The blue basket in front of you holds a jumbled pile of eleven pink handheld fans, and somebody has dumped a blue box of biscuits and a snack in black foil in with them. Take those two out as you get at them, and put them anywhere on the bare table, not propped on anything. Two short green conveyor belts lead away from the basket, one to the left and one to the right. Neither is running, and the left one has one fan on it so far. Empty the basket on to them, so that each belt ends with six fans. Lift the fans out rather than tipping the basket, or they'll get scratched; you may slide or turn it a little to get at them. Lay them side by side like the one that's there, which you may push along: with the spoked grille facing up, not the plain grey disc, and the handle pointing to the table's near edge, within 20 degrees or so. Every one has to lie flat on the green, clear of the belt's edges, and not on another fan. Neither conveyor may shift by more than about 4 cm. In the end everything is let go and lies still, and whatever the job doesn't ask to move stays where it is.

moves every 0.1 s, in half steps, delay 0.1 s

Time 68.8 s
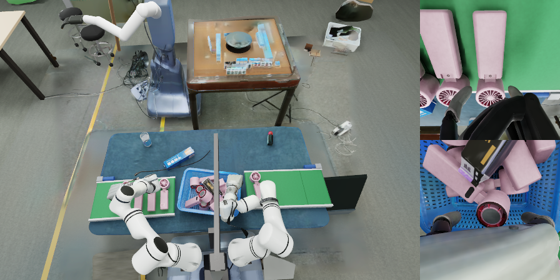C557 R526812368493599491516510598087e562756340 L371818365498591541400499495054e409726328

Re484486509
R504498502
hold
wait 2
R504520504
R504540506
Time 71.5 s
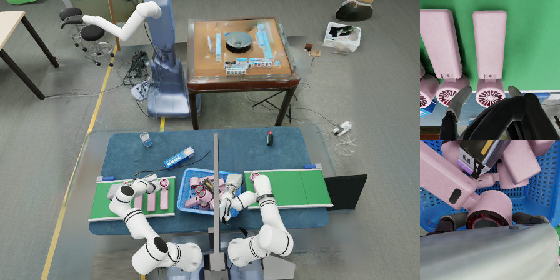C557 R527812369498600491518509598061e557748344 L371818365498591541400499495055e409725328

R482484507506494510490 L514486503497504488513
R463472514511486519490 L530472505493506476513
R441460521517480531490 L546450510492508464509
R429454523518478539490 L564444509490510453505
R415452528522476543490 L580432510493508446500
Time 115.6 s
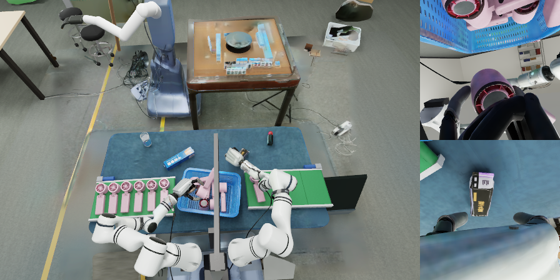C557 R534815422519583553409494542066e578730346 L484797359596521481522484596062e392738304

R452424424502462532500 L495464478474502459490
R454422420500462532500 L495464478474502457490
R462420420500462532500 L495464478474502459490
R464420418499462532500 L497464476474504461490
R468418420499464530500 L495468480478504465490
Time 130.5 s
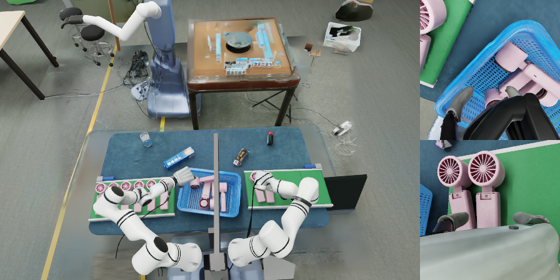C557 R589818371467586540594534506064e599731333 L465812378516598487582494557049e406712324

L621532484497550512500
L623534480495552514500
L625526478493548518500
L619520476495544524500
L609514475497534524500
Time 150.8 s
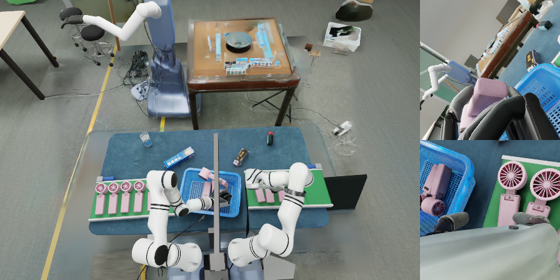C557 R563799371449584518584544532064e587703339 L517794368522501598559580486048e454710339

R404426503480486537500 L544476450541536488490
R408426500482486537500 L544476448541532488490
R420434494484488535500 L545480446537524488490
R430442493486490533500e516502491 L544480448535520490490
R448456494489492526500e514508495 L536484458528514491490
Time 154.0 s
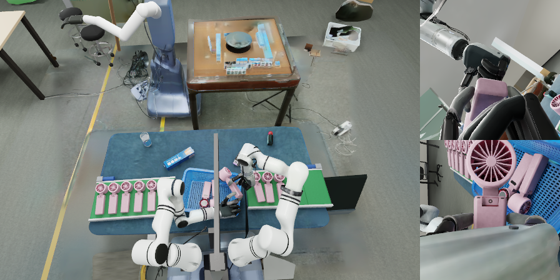C557 R525787365421560485555579526044e581703342 L532786351547455576566575503047e459728339

hold
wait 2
L500500500500500500531
L500500500500500500531
L500500500500500500524
R494496500 L498504500500500502507
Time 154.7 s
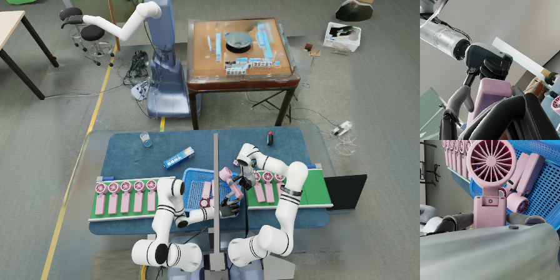C557 R526788366422561485556578526044e580703342 L532786351547455576566575504065e459728339

R494496500
R496496500
R496498500
L484514489
L469528479
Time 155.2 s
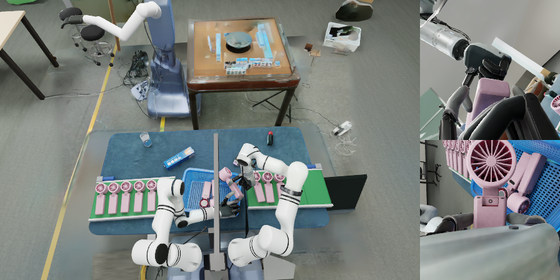C557 R526788365422561485556579526044e580703342 L531786351547455576566575504067e458729339

L461538478490498498500
L459534486482494495500
R526504507502504494490 L468524504468490493500
R553510513507508488490 L475516519458488492500
R589522520509514478490 L481510529454486492500
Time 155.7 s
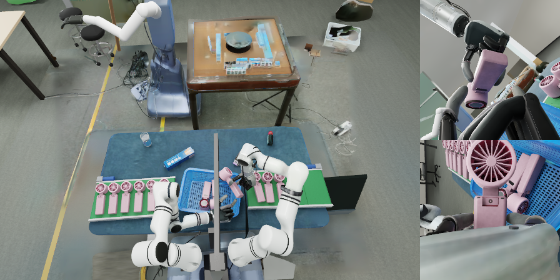C557 R528788366423562487558577527044e581703342 L522794349541468585568573494067e453734339

R607528521509516472490 L482514533448482492500
R619534524509518468490 L484518533448482494495
R623540522510518466490 L485520531448482494495
R627542518510518466490 L485526527448482496493
R627542516511518469490 L485530525450480496495
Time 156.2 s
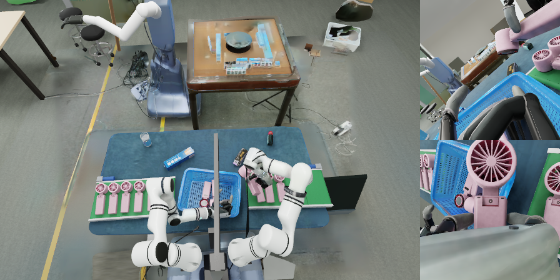C557 R555795373439579505578558523044e586703340 L517800358524512596576559474066e448725340

R630534512511518469490e524526495 L485532523452478496492
R630526512511518469490e524526495 L483534523450478496495
R630518510511520469490 L483532521450478496494
R632514510513520471490 L483530521452476496495
R632516508513518471490 L483526519454476496500
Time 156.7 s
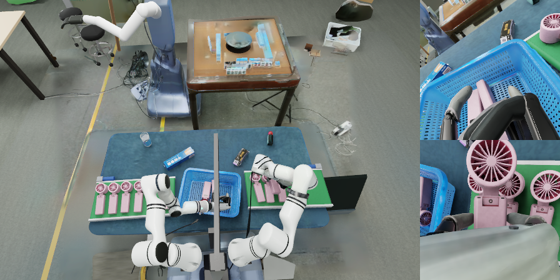C557 R589802378467591526594531512044e591709338 L512810364504560580586538467051e445717340

R630522504513516471490 L483524519454474498500
R612540497513514471490 L483520517454474500500
R600554493511510472490 L485518515456474500500
R571570485505504476490 L483514515458472500500
R555576485505502480490 L483514511458470502500
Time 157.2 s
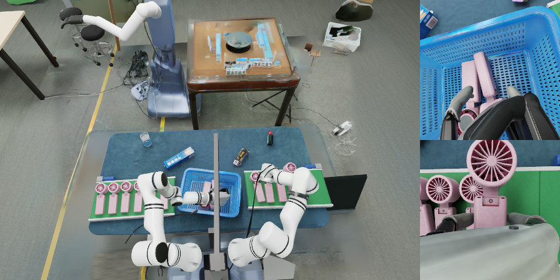C557 R614811379490592539599509504044e593717338 L507816367489587548594524477051e443712340

R531576485503500486490 L485512511462470504500
R521570487500500490490 L488510509464470504500
R510558492 L488510507468472504500
R508548494e494548492 L488510507472476505500
R506532496e498536492 L490508506478480505500
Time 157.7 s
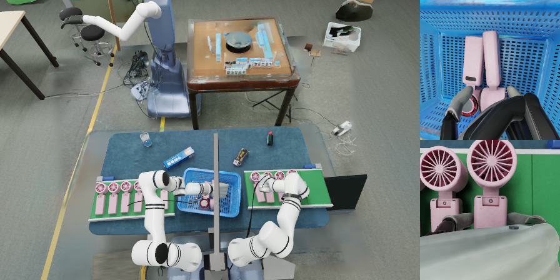C557 R619828376498591541600501504044e590733339 L504819368479597508598521497051e446708339

R504522496 L492508506484486503500
R504510498500500498514 L498504502492494502500
R506502500500500498514
R506500500500500498514
R504500498500500498505
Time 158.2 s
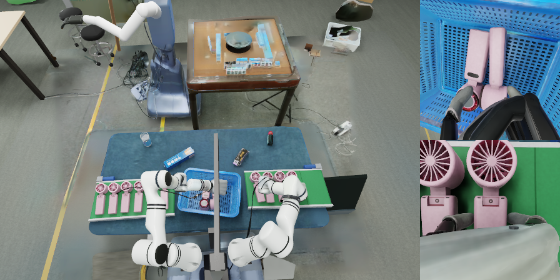C557 R619831376498591541600500504046e590738338 L502820369477597497597523503051e448707339

R504500498
R504500498
R504500498
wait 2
R502484496
R500470494
R500456496
R498452498
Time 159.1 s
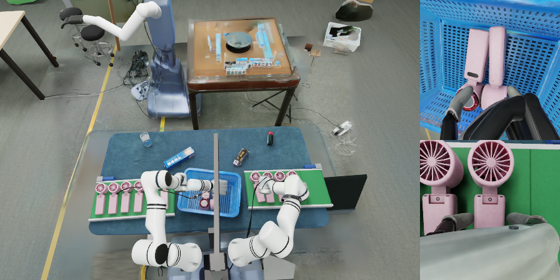C557 R620828375499591540600499504047e591735338 L502820369477597497597523503051e448707339

R498454502
R496458502
R494476502
R494490504
R494500504
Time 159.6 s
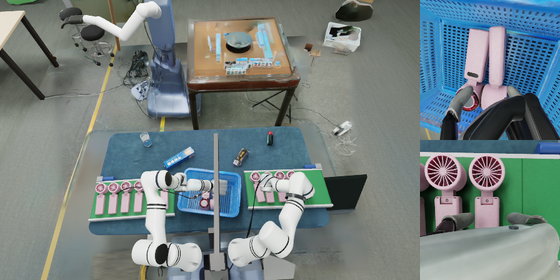C557 R621819374500591541600499504047e594728338 L502821369477597497597523503051e448707339

R494500504
R496498504
R496498504
R496500504
hold
hold
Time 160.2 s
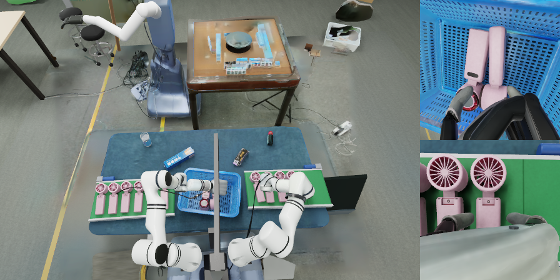C557 R620819375499591541600499504047e594728338 L502820369477597497597523503051e448708339

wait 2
L500522500
L500542500
L498556498
L500556500
L500550498
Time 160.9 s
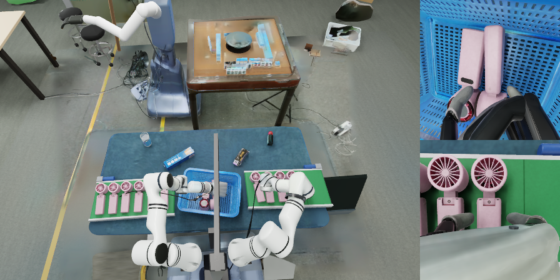C557 R620819375499591541600499504047e593728338 L502829369476597497597524502051e449714340

L500542498
L498522500500498500460
L498506500500500500460
L500500502500498500477
L498500502500500500477
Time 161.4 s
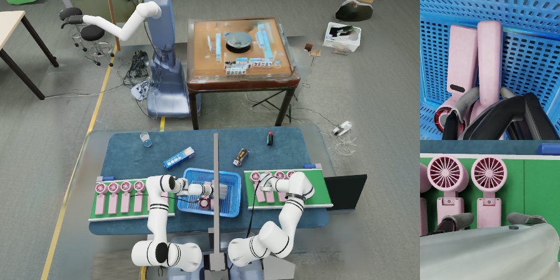C557 R620819375499591541600499504047e593728338 L503836369476597497597524503028e449721341

L498500502500500500477
L498480502
L500460502
L502436506
L502426506
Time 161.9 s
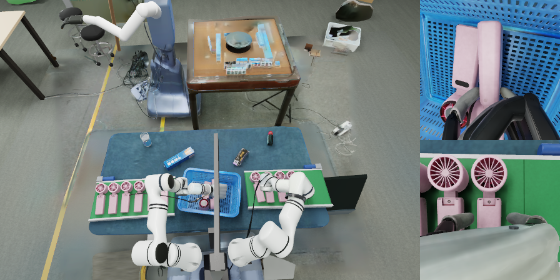C557 R620819375499591541600499504047e593728338 L502831368476597497597524502028e449717340

L504432506
L502442506
L502468502
L502488504
hold
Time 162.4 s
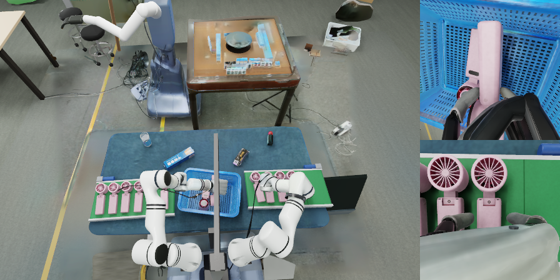C557 R620819375499591541600499504047e594728338 L502818369476597497597524503028e447705339

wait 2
R478496503504488504513 L496482496494496490490
R456492506508478508513 L492468494489492479490
R432488507512466511517 L484450491483490469490
R418486508513458513513 L481438485480490463490
R405488510515452515508 L471426483476492459490
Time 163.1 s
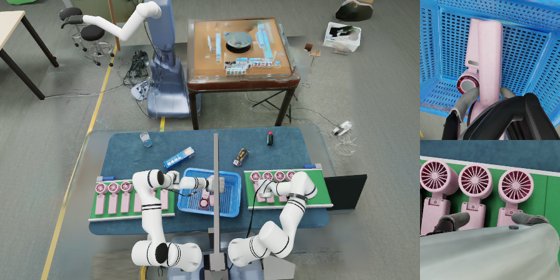C557 R608817377485587547597505522063e595726337 L501811366493599485599508507028e440704338

R403486511517452517500 L467420478474492457490
R400488507515452517500 L457414476474496457490
R399488509515452517500 L453412470472498455490
R398488507515450519500 L443410469474502457490
R396484505515450521500 L438408465472506457490
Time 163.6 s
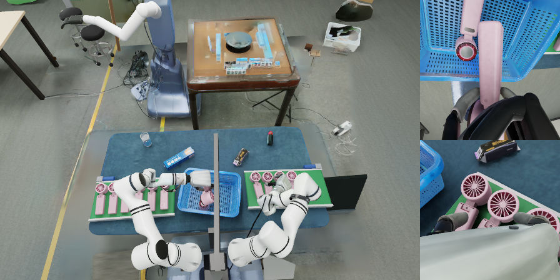C557 R581813382451574546577512562066e598725335 L491790360531587461595473515028e423706334

R398480499515452521500 L434410465474508461490
R396476495515452521500e523502479 L436416461476508465490
R396470487513452519500 L442424459479508469490
R397462483513452521500 L446432463481508473490
R397454477513452519500 L457448470485508479490
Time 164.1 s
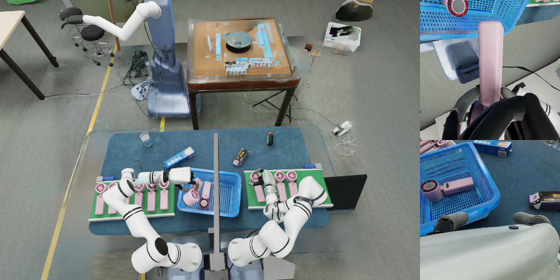C557 R553806382421555527540513591066e603724331 L474769351552562441584449519028e412713330

R399450471513454517500 L467460478491506484490
R401442467513454517500 L482478489494502492490
R402440461511454517500 L494492496
R404438461511454517500
R404436461513456515500 Le488504491
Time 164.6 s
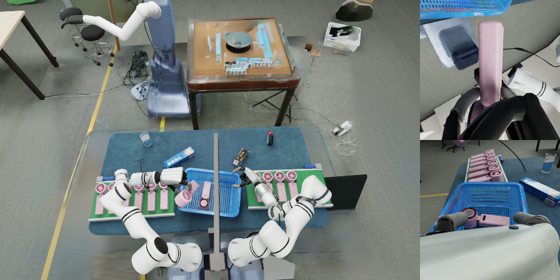C557 R526791374408538496498505600066e603718330 L469762347554554436580443520028e409716328

R404434463513456515500 Le486504489
R402432465513456517500
R403438467515456515500
R405440470513456515500
R413448472513460513500
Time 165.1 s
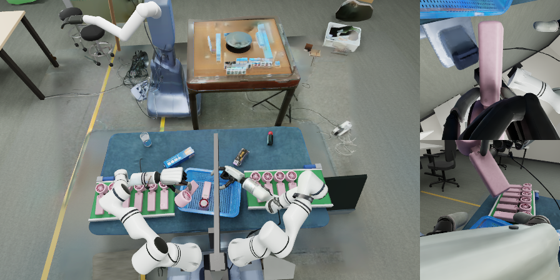C557 R501774365411526464460491591066e598714334 L469762347555554436580443520028e407716327

R421454478514464511500
R435466481510470510500
R449474486510476508500e477510517
R474488493506488504500e492508508 Le490506494
R492496500 Le492506494
